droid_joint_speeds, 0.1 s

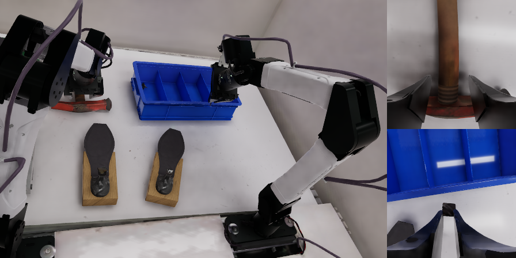R joints 15 86 61 -25 14 15, 370 -233 136, 63 -8 -77, -10 -100 2, 15. L joints -24 121 83 -16 -17 -23, 467 140 31, 61 6 -79, 10 -100 0, 51. Camera -267 192 715, 61 -39 -69, -25 -92 30

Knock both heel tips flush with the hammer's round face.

[0.43, -0.51, -0.58, 0.24, 0.27, 0.04, 1.00, 0.00, -0.04, -0.02, 0.00, 0.00, 0.00, 0.40]
